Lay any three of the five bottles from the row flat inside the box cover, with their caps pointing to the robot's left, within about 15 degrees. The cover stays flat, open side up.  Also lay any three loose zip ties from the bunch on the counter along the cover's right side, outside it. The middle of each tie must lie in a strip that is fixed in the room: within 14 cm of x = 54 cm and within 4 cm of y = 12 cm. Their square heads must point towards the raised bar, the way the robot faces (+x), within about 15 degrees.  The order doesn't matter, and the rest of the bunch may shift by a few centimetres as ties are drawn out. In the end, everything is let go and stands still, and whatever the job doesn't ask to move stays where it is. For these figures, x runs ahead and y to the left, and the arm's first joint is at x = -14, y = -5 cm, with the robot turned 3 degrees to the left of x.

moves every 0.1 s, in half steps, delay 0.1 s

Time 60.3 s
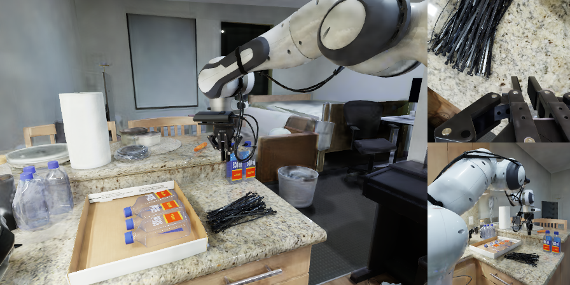C514 R512568456505600496415507553015e569482357

R509500520506516506500
R509500520506514506500
R510500522506514506500
R509500520506514506500
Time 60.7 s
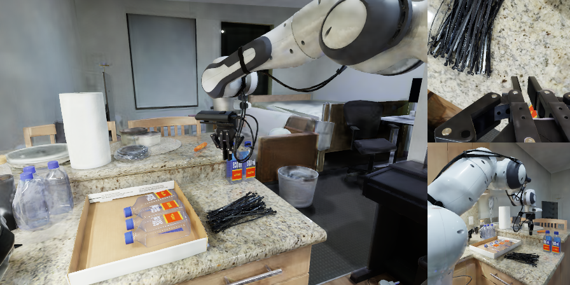C514 R514567458503600497420504560015e571481357

R509500520506514506500
R506500515505508504500
R501500511505504504500
R498500508
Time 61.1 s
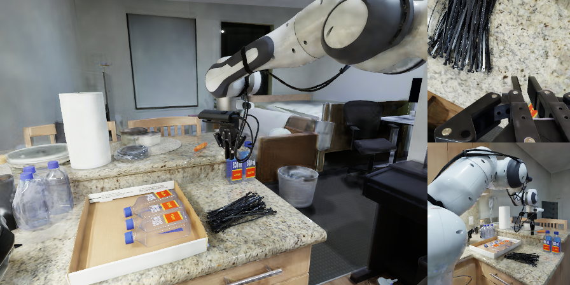C514 R516567460502600498424503565015e571481358

R495502507
R495502507
R495502507
R497502506
